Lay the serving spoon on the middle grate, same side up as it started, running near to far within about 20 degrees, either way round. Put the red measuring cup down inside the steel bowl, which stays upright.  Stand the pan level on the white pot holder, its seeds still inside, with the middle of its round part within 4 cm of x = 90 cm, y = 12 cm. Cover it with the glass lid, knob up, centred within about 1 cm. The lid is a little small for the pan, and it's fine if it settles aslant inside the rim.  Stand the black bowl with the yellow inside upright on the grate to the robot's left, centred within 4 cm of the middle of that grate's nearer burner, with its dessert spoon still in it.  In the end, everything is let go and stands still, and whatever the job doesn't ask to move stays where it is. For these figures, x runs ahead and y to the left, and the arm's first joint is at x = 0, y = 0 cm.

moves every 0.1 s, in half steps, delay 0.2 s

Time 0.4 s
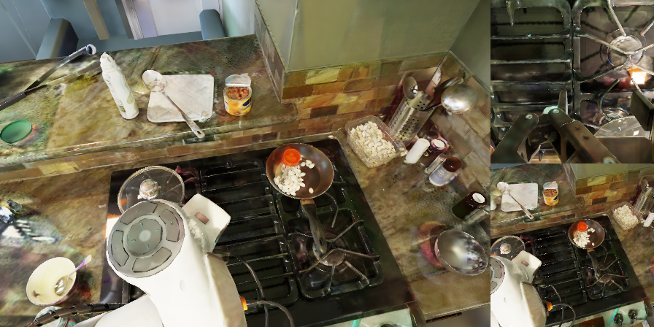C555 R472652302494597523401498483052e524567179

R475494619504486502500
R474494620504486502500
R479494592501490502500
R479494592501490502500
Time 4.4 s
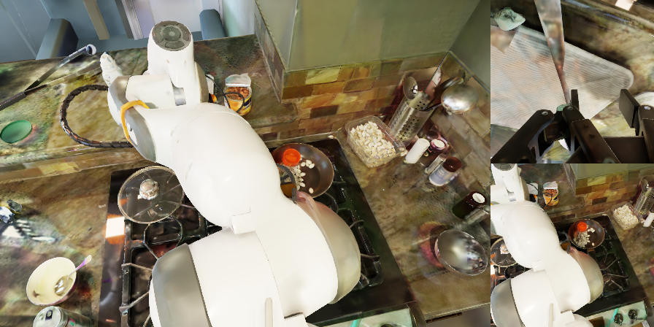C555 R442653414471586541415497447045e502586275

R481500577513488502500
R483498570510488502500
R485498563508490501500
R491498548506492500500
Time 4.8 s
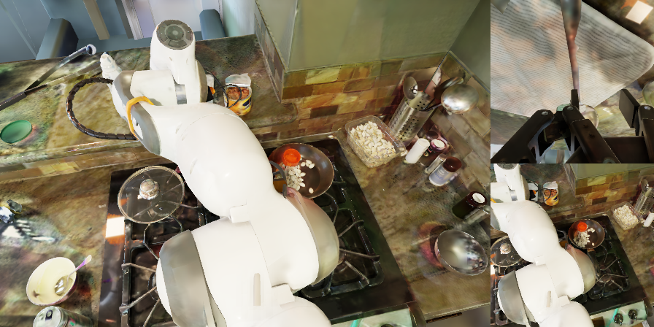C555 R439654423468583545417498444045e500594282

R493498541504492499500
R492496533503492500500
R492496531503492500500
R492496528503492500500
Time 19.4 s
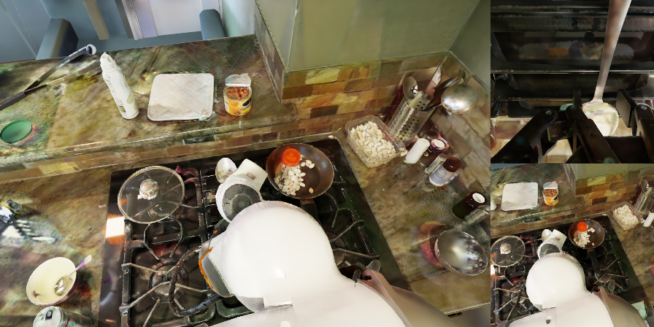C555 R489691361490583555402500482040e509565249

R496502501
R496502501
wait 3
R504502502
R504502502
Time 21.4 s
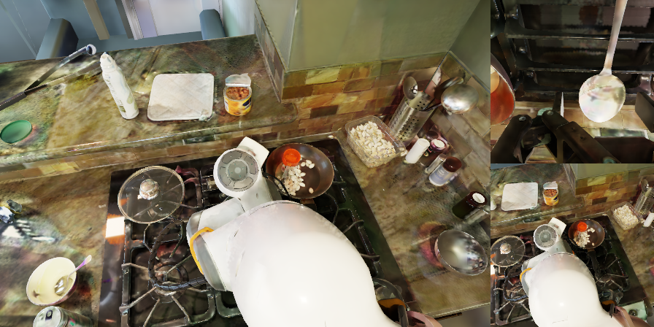C555 R495676365497589546402506482074e514561240

R584464557480498480500
R587476562480498480500
R583486563483498480500
R586502566484498482500
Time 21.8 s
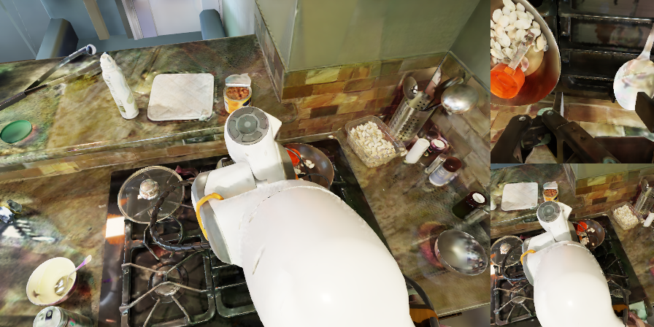C555 R508669371506593537403514480074e515562242

R587516565486498483500
R578520560488498486500
R577528556488498489500
R569530549491498492500
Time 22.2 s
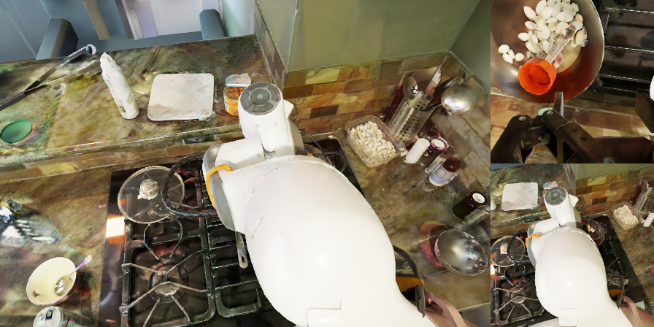C555 R518671377511594532404519477074e514564247

R562528544492500494500
R555524540495500494500
R540514531496500495500
R535506528
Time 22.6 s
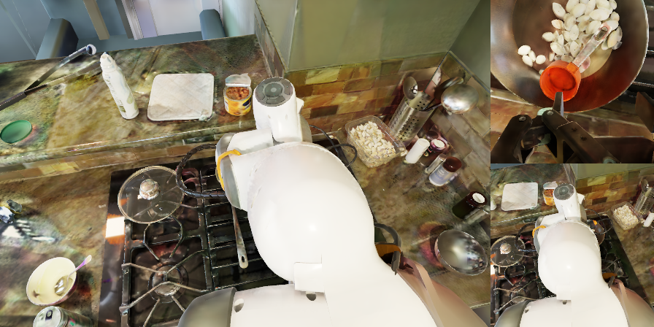C555 R526676382514595528405521476074e513568254

R532502528
R532500525
R532500525
R531502524
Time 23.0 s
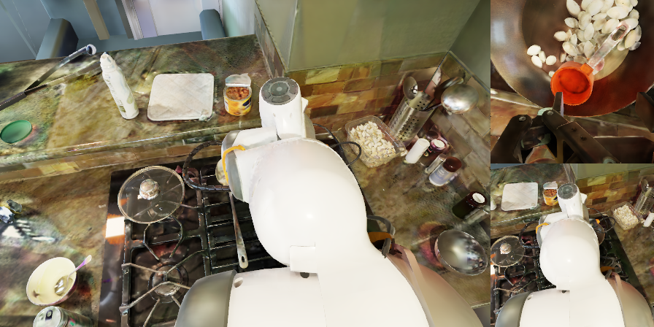C555 R529677384514595528405521475074e513569257

R528502523496500498500
R528502523
R524502522
R520500517
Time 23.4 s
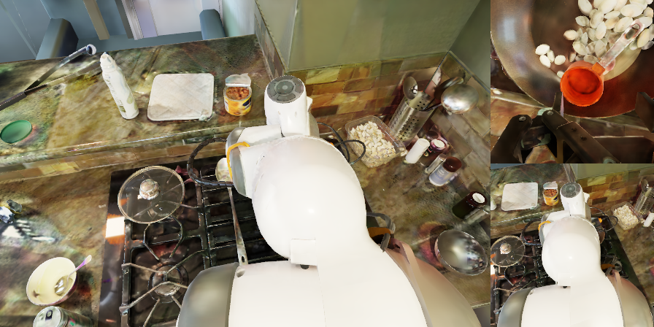C555 R532678386515595528406522475074e513570259

R515498514
R513498512
R510496512
R510496512
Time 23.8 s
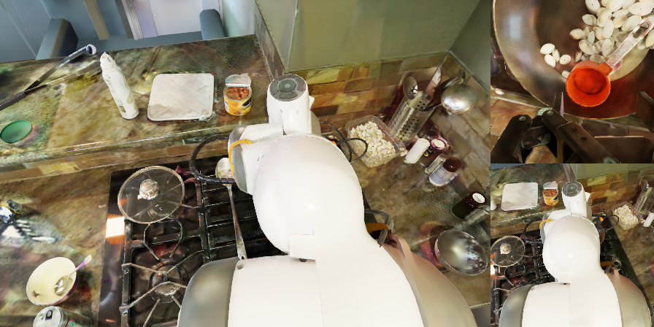C555 R533678386515595527406522475074e513571260

R509498511
R507500508
R504500505
hold
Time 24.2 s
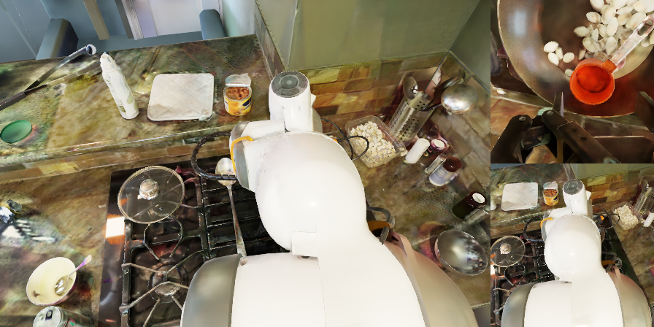C555 R534678387515595527406522475074e513571261

hold
hold
hold
hold
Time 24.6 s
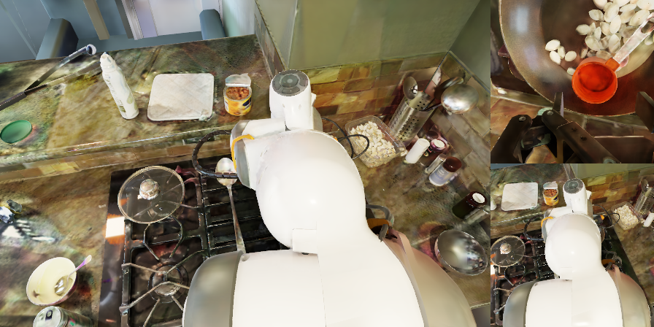C555 R534678388515595526406521475074e514572262

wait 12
R506518498503500503500
R509530498
R513540500504498505500
R511544507505498506500
R506542513507498505500
R503538516505500503500
R500534518505500503500
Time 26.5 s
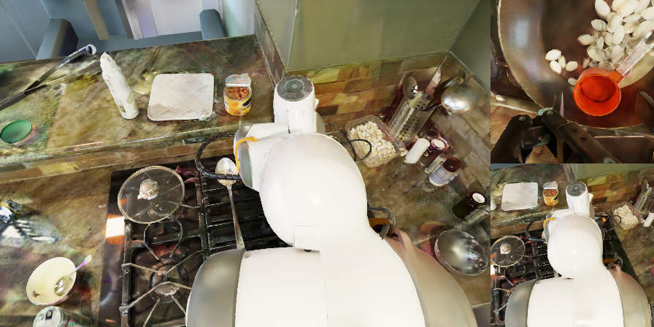C555 R537683387514596525405520475074e514572263

R497530518507500502500
R500528521507500502500
R500528521507500502500
R501524520507500502500
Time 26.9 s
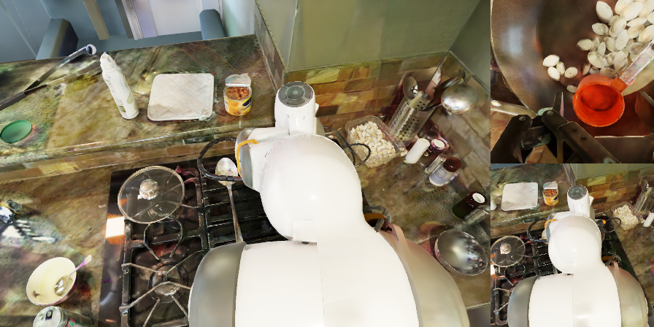C555 R537686387514596525405520475074e514574264

R500518518507500502500
R500512518505500503500
R499508517505500503500
R499508517505500503500
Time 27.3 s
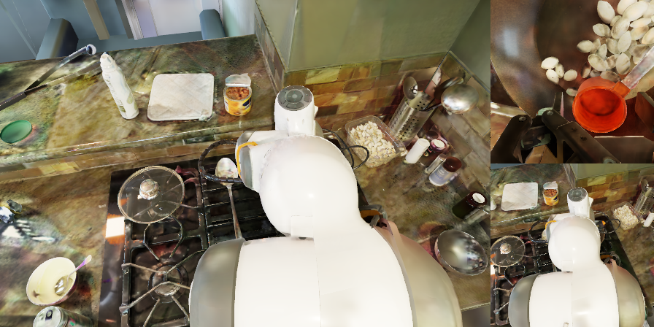C555 R537688387514596525405520475074e514574265

R499508517507500502500
R500508516
R500506513
R501504507
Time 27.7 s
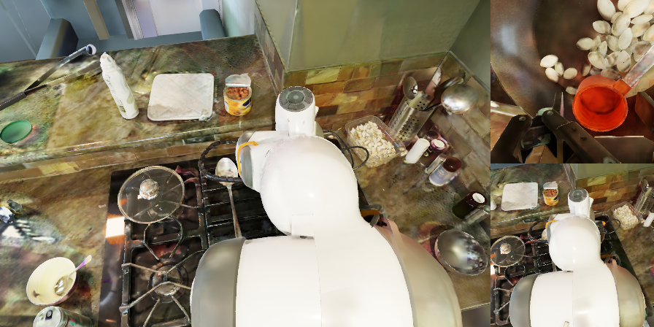C555 R537688389513595528405520475074e514575266

R501500504
hold
hold
hold
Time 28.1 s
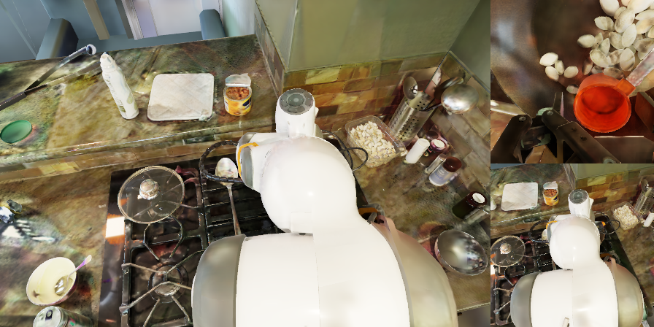C555 R537689389513595528405520475074e514575267

hold
hold
hold
R499500498498500501460
R499500498498500501460
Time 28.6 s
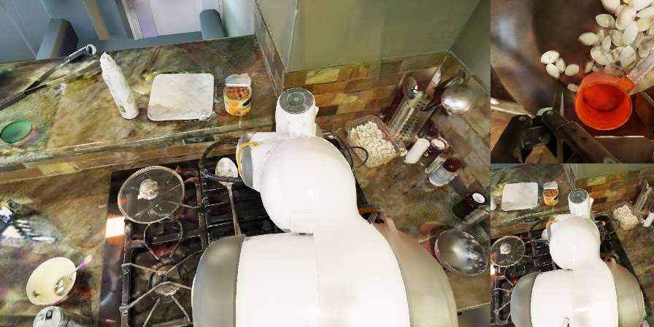C555 R537689390513595529405520475074e514575267

R499500498497500500460
R500500497499500498460
R500500497499500498460
R500502497497500500460
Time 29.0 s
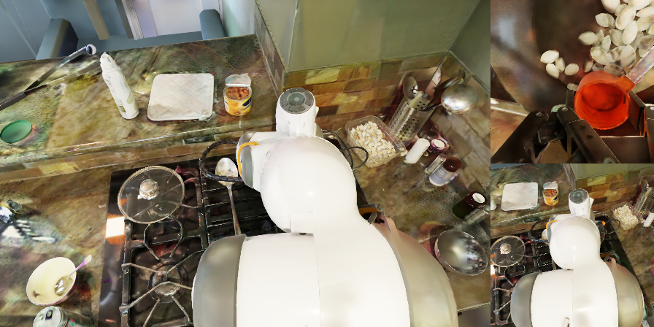C555 R537689390512595529405520475052e514575267

R500502497497500500460
R500502497497500500460
hold
hold
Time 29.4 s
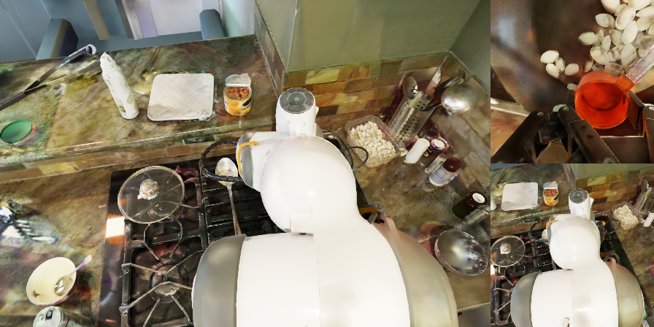C555 R537689390512595528405520475052e514575267

hold
hold
hold
hold
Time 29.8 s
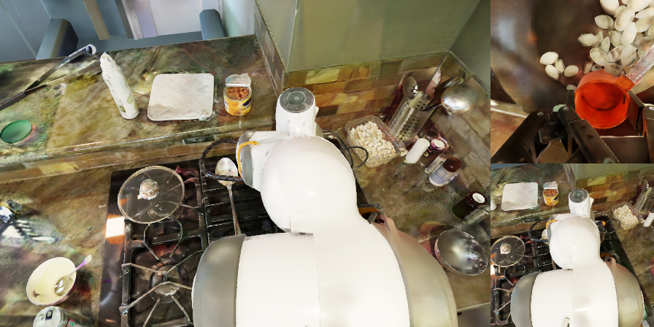C555 R537689389512595528405519475052e514575266

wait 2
R496474493
R493448485
R501422470494500502490
R509402455488500505490
R533408443482500507490
R559424436480500507490
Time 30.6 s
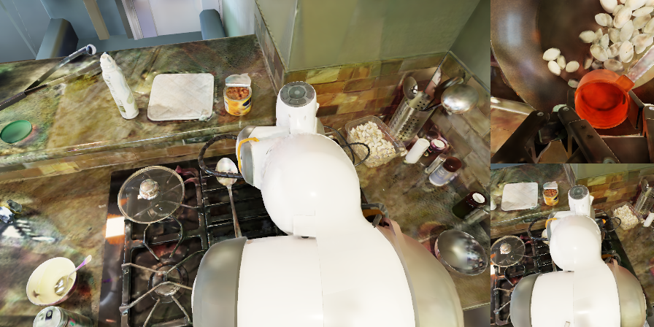C555 R537681387511597523405517474052e516573263

R576442435478500508490
R580460437478502511490
R578470441479502513490
R577476445481502511490
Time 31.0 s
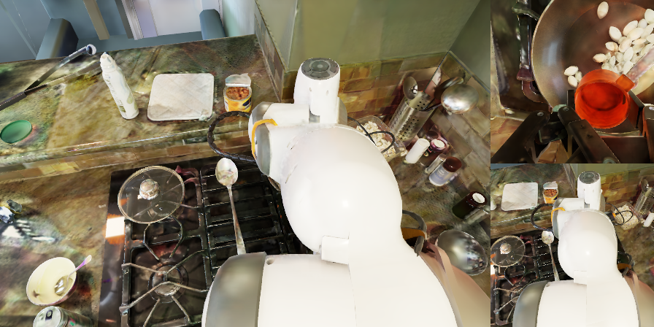C555 R547673379509599513405512473052e519570259

R552480463487500509490
R552482463488500508490
R557484462488500508490
R570486456484502509490
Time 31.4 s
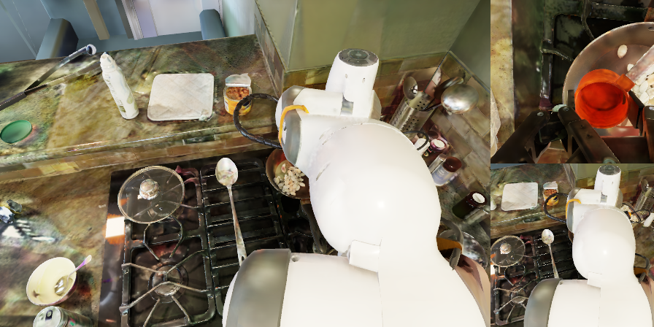C555 R557671372505600503404506472052e522570258

R556490467488502508490
R561492469490502506490
R565496468488502508490
R572498462485502507490
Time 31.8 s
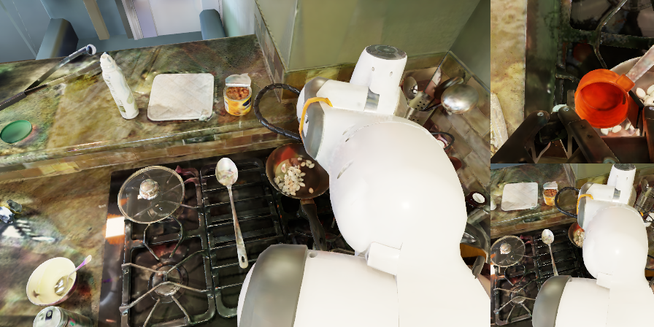C555 R568669364502600495404500471052e525570259

R559498473490502506490
R563500472491502505490
R566500470490502506490
R575502462488502508490
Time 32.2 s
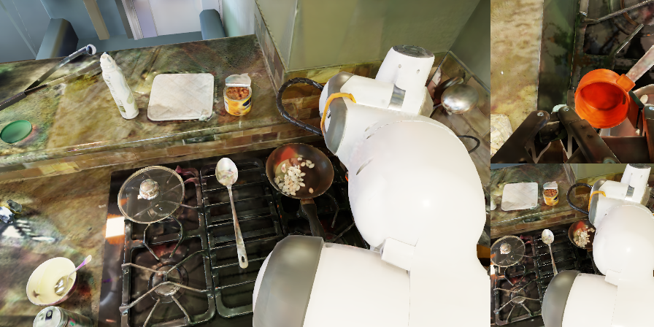C555 R578669358499599488404496471052e528572261

R562500474492502507490
R564504474492504507490
R566506470491502505490
R574508463490502506490
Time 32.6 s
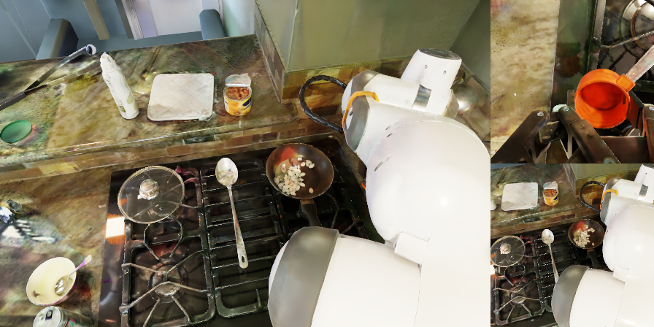C555 R586670353497598483404492472052e531573262

R562506474493502504490
R565510471494504505490
R566512470494504505490
R575514462494502505490
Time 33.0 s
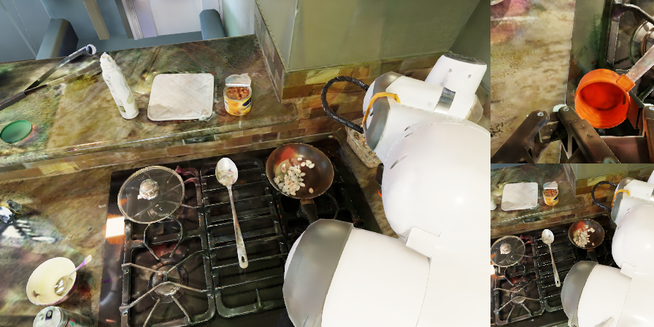C555 R596671347494597478405488473052e535576264

R560512472495502504490
R562514471495502504490
R563516469495502504490
R574520463495502504490
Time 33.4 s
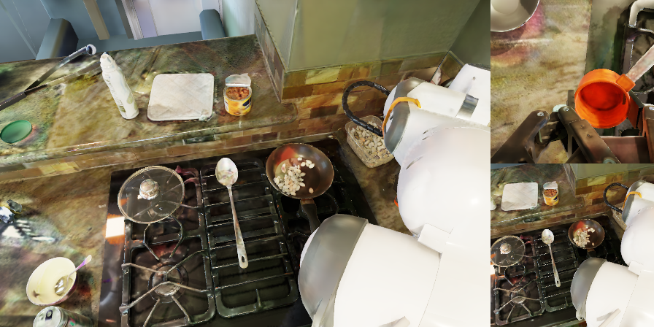C555 R605673341492596474405485473052e539578266

R560516472
R563518469
R565520468498504504490
R574524463
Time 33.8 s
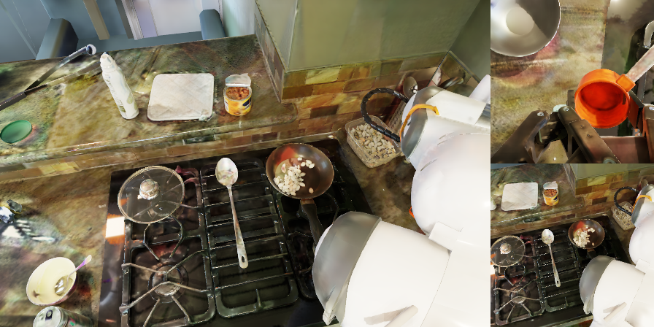C555 R615677335491595471405483473052e543581267

R560518472
R563522469500504503490
R565524468
R568526465
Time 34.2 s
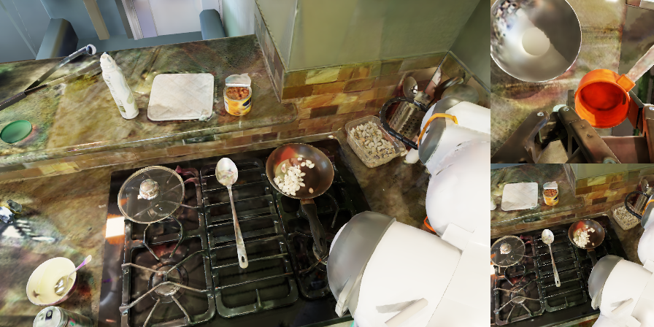C555 R625681328488595470405480474052e548584268

R557522472500502503490
R554518477
R548514482
R544510486
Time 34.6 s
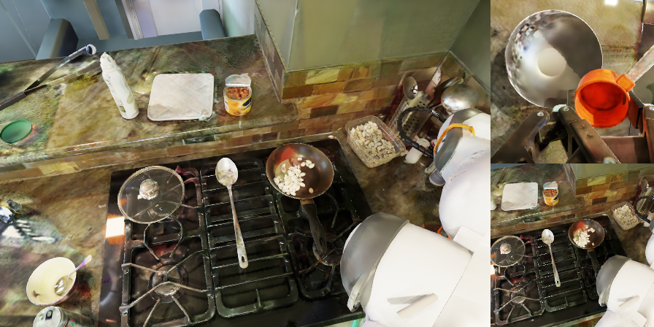C555 R633685323487594469406479474052e552587269

R539506487
R533504490
R528502492
R525502492
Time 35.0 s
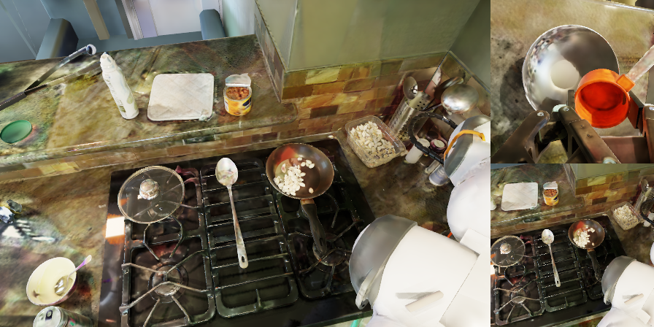C555 R637686320487594469406478474052e555589269

R523502493
R523502493
R523502493
R519500497
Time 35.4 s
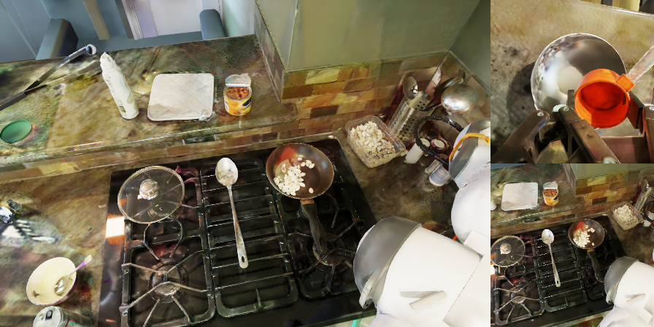C555 R640687319487594469406478474052e556590269

R516498500
R511498501
R508496503
R508496503
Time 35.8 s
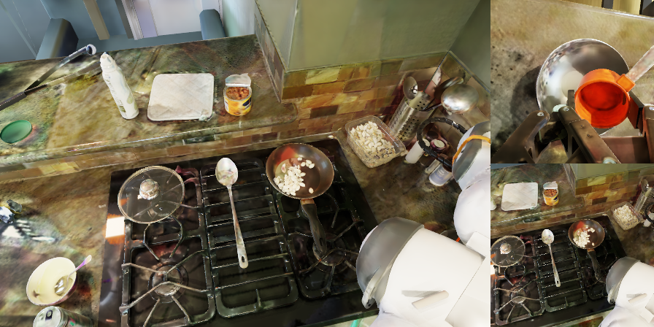C555 R641688318487594469406478474052e557591269

R508496503
R507498502
R506498500
hold
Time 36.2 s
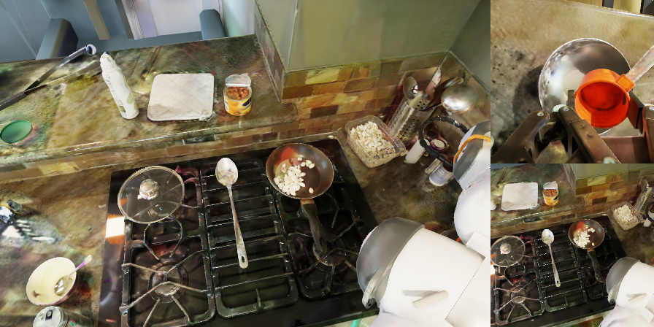C555 R642687318487594470406479475052e557591269

hold
hold
hold
hold
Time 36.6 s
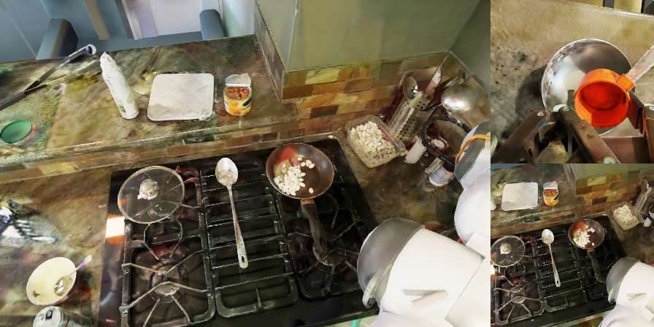C555 R642687318487594470405479475052e557592269

R497520503505502496490
R495538504509502492490
R497554503511502491490
R494560500509502492490
R492554497506502495490
R492538497505502496490
R494530500505502496490
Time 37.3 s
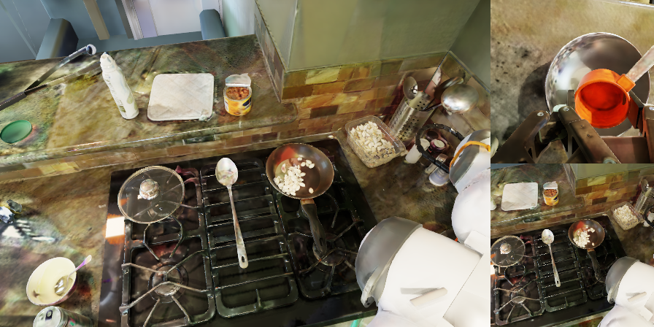C555 R643694319489596473405482475052e557592269

R494526502505500496490
R494526502505500496490
R494528502
R493530504
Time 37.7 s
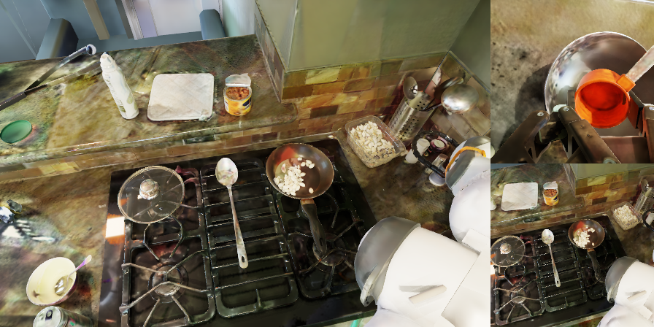C555 R643698318489596473405482475052e557593270

R493530504
R493526504
R493518504
R493512504
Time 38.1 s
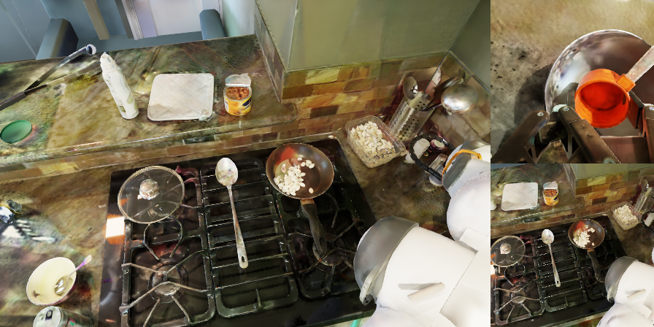C555 R643701318489596473405482475052e557594271

R493508504
R493508504
R491506502
R492500499
